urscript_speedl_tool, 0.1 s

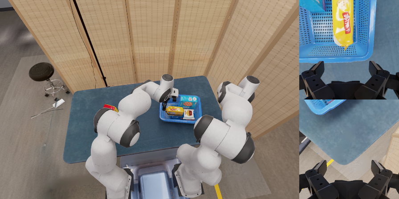R 547 987 553, 0 100 0, 60 0 80, 85. L 90 1054 636, -1 100 0, -12 0 -99, 85. Camera 1261, -2 84 55, 100 2 0

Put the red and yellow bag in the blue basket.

speedl(in_tool([0.000, 0.000, 0.000, 0.00, 0.00, 0.00]), a=5) # right
rq_move(1) # right
speedl(in_tool([-0.113, 0.018, -0.014, 0.00, 0.02, 0.10]), a=5) # left
rq_move(0) # left
